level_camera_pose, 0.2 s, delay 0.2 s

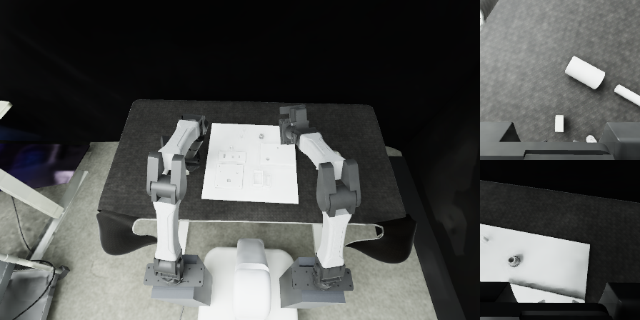R 193 895 645, -9 72 69, 99 0 14, 35. L -203 918 530, -45 88 -12, -25 0 97, 35. Camera 969, 0 85 52, 100 1 0
R548724411491572569599500514035 L449729382455588488475500597035

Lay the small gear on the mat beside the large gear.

R535726416485572568598500522037 L449729382455588488475500597034
